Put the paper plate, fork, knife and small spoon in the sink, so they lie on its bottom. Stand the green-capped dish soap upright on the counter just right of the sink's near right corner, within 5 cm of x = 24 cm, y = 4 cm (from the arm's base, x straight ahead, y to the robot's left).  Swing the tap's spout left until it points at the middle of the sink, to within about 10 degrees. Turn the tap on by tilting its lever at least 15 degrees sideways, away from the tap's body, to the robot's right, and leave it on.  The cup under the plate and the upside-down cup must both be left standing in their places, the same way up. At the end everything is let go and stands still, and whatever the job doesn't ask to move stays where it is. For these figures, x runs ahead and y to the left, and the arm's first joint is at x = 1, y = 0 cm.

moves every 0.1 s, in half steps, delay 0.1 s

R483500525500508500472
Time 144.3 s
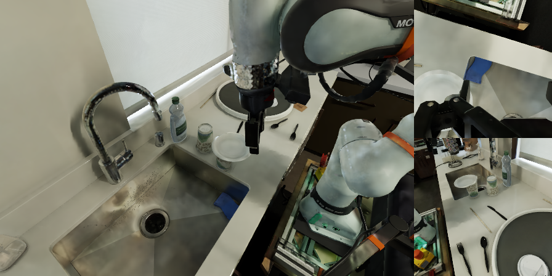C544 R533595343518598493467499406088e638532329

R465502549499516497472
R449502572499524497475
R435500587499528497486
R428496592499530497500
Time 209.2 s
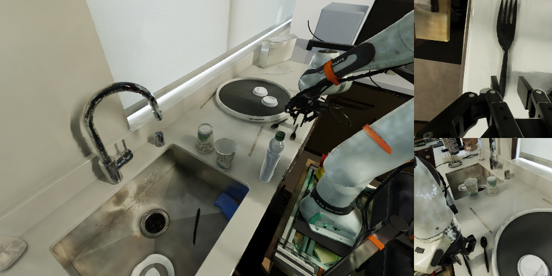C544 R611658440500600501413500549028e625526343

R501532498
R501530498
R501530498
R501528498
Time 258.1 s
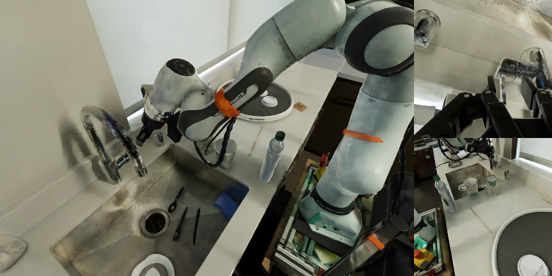C544 R438630382450585514476501403036e576533358

R389556505
R401544501
R413532496
R436518501
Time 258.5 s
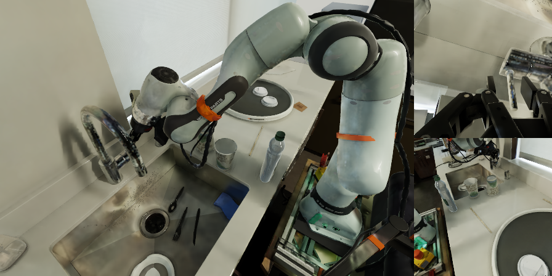C544 R426637386449585512477500403036e566540364

R455510505
R480510514
R499516518
R506522520
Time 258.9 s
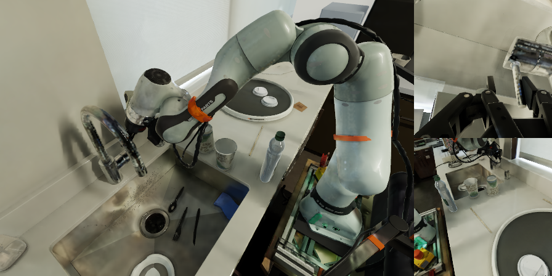C544 R421638388448585512476499403036e561544367

R512528526
R515530530
R516530528
R513524524
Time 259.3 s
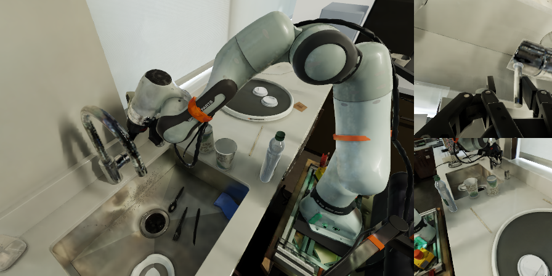C544 R422640389449585512475499403036e561544367

R513522524
R513520524
R515522525
R517524529
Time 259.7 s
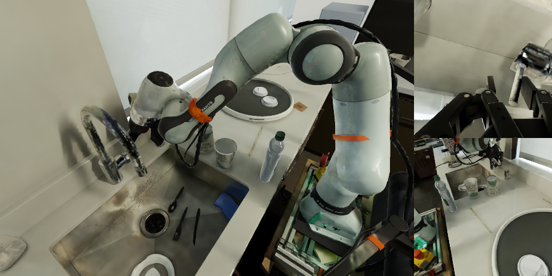C544 R423642391449585512475499403036e561544368

R517520527
R515516525
R513514524
R514512523
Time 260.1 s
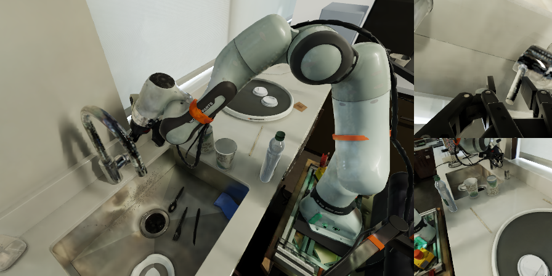C544 R423644391449585512475498403036e561545369

R514510523
R514510523
R514510523
R514510523
R514510523
R514486520504498500510
R514460516504498500510
R533432499504498500508
R551406475
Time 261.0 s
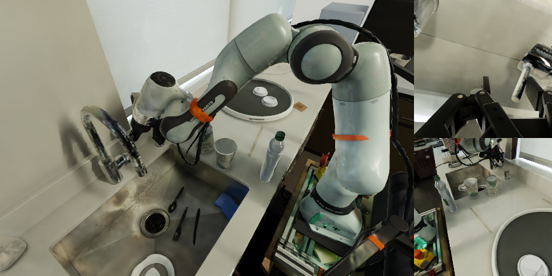C544 R424642393448585513475499403047e562544368

R585392449
R614390424500494496500
R603424431500494496500
R587456445501494494500
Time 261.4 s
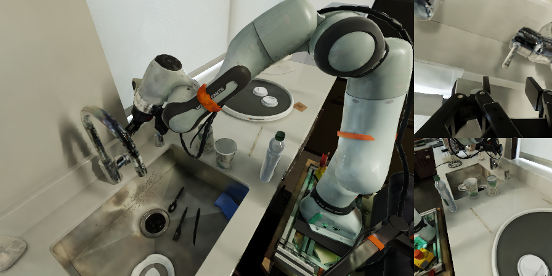C544 R429627390447584513474499403046e570537364

R567482463501496494500
R545502476500496496500
R530508481499496497500
R520508482499494497500
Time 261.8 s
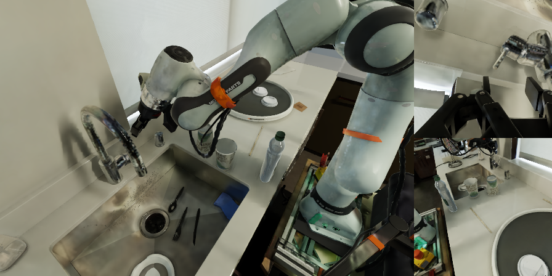C544 R437622386448584514474500403046e578532358

R516504482499494497500
R511500481
R511500481
R510498483
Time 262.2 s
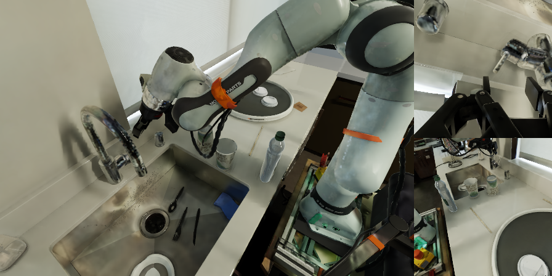C544 R438623386448585513475500403046e579531358

R511498490
R508498495
R504500500
hold
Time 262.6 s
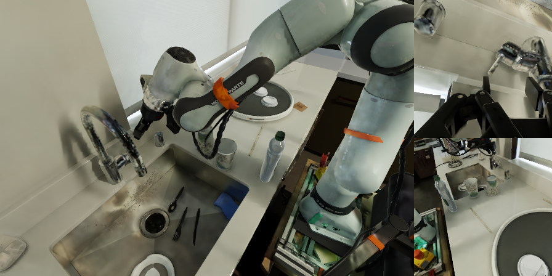C544 R439622384448585512477500403046e580531357

hold
hold
hold
hold
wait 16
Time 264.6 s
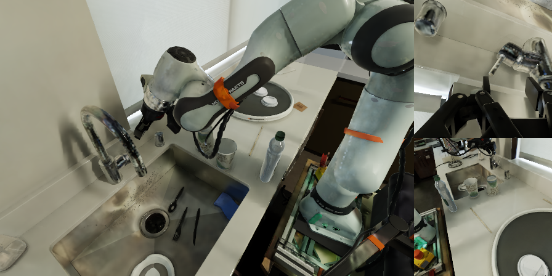C544 R440622384449585513476500403046e580531357

hold
hold
hold
hold
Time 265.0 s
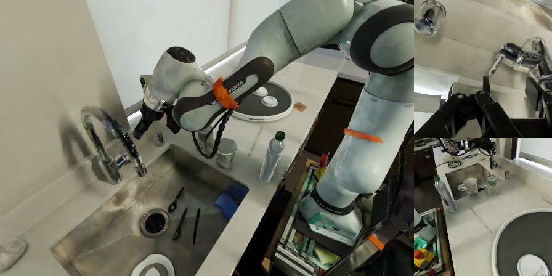C544 R439623384449585512476500403046e580531357

done
